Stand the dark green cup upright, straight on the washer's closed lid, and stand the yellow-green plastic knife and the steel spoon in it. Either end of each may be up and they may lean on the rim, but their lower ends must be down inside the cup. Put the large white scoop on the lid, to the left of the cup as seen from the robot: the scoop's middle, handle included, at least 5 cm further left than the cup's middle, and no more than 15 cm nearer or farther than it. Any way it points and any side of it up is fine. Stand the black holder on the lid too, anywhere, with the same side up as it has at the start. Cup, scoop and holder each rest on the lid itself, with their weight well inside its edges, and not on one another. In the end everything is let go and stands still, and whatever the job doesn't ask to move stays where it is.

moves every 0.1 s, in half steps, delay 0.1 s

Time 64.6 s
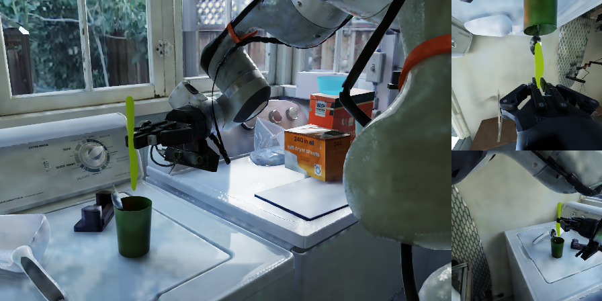C517 R458548418442504418582500442014e550485388

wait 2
R506522496
R511542494
R509570495
R503592497
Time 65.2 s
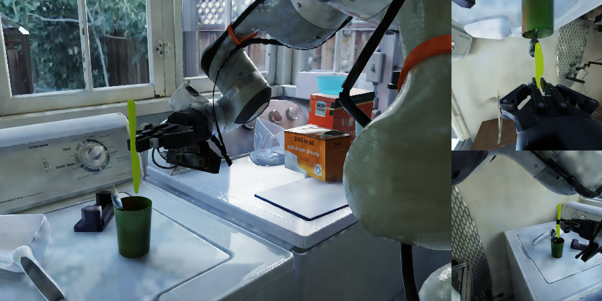C517 R460552418443505418582499443014e550486389

R496602498
R490606504
R488592508504504502490
R486578512506504502490
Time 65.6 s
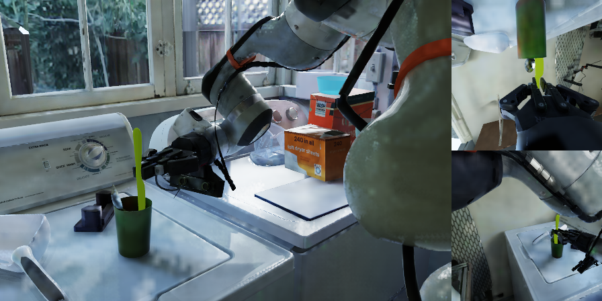C517 R461565417443503418582497443014e549492393

R488556512507504503490
R488542512507504503490
R489526511508504501490
R490518509506504500490
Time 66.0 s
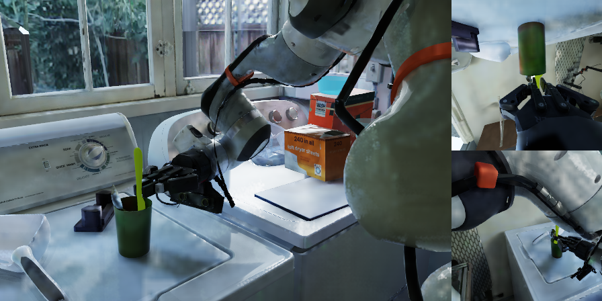C517 R461571418443503418582498443014e549497395

R491514507506502500490
R489512506506502500490
R490514504506502500490
R490514504506504502490
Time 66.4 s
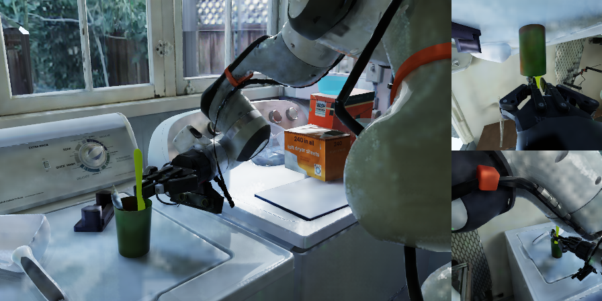C517 R460572418443504418582498443014e549497395

R492512503
R495508502
hold
hold
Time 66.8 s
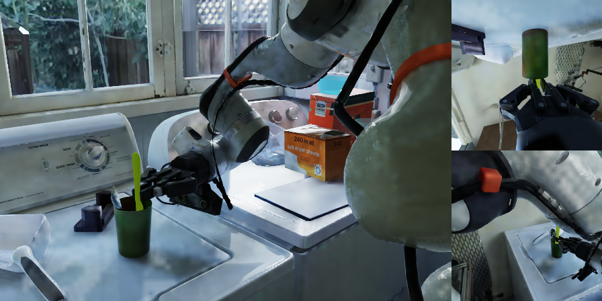C517 R459574419442505419581500442014e548497395

hold
R499496497
R499496497
R499496497
R499494497498500499515
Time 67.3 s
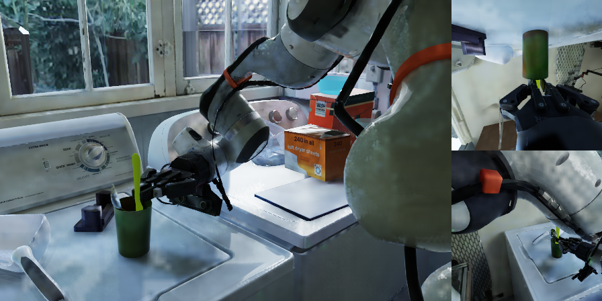C517 R459574419442505419581500442014e548497395

R501494498498500499515
R501494498498500499515
R503494499498500499508
R503494499
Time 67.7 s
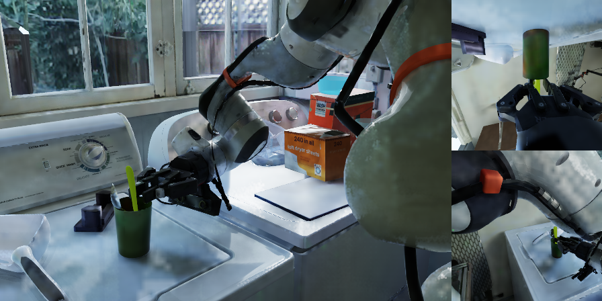C517 R459573418442505419581500442030e548497395

R503494499
R516490518
R528488536
R543476557499500497506
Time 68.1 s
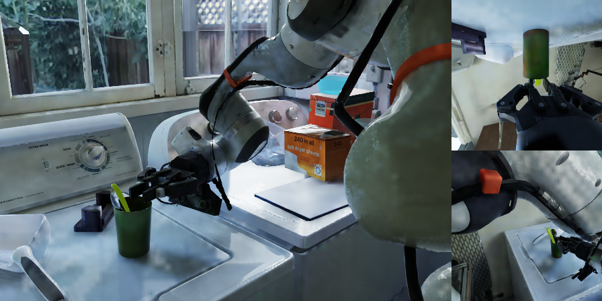C517 R460573420441505419581501441030e549498395

R556464573498498499506
R557442576498496499523
R554428573498494499518
R549418564498494499535
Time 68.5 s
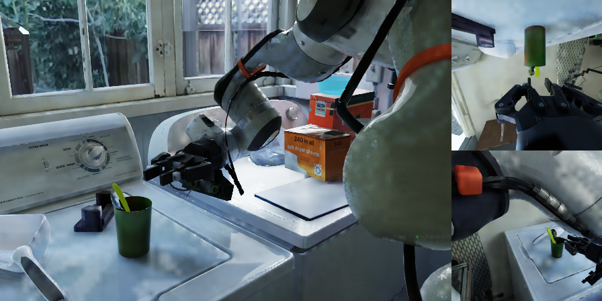C517 R467565430439506421580501439047e552498396

R541412556498494499526
R533422544496494498529
R528430538496494498520
R517454522496494498511
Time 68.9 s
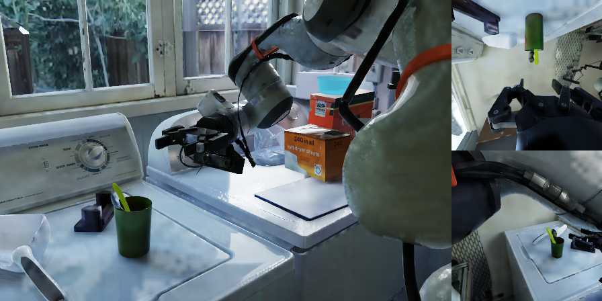C517 R473554437440507420580501440081e554498396

R510474513496496500500
R504486506496496500500
R504492502495496502500
R504492502495496502500
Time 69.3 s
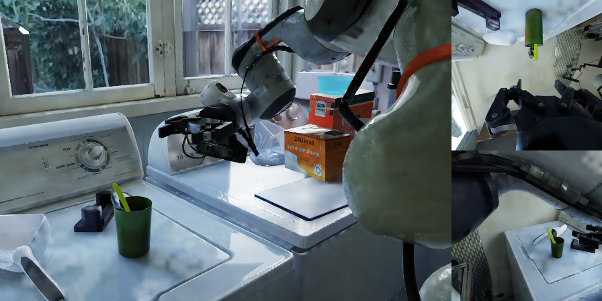C517 R473551439440507420580500440084e555498396

R504492502495496502500
R502494505
R500498506
R496500505
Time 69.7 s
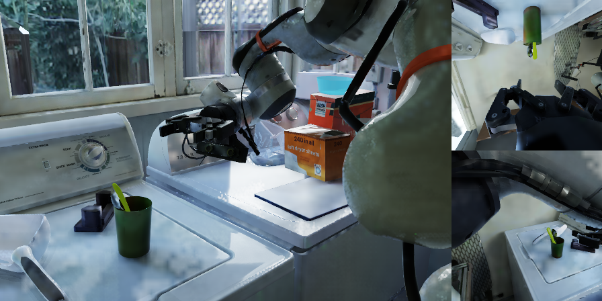C517 R474550438442505419581500442084e555499396

R495500502
R496500500
hold
hold
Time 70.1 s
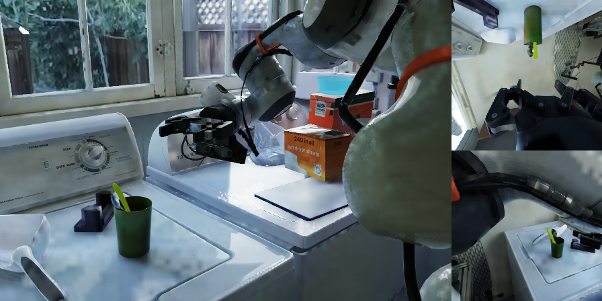C517 R474550439442504419581500442084e554501397

hold
hold
hold
hold
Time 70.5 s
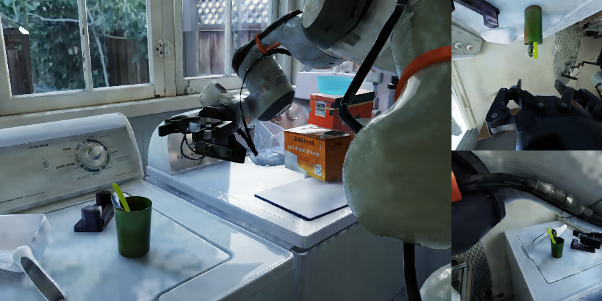C517 R474550439442505419581500442084e554501397

hold
hold
hold
hold
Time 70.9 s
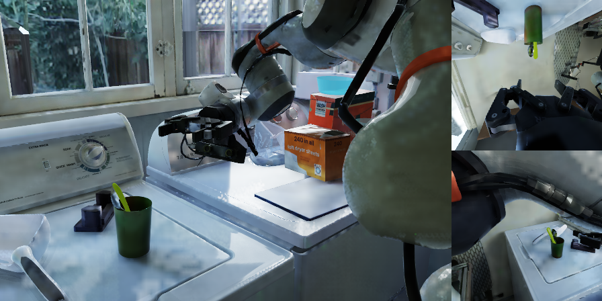C517 R474550439442505419581500442084e554501397

hold
hold
hold
hold
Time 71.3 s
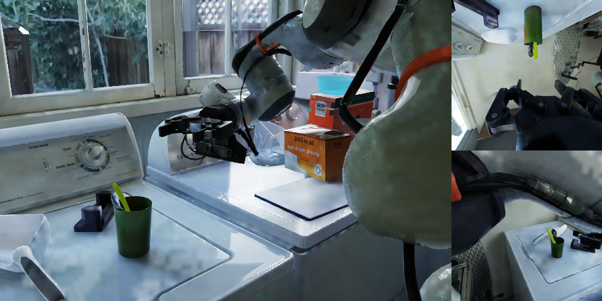C517 R474550439442505419581500442084e554501397

done
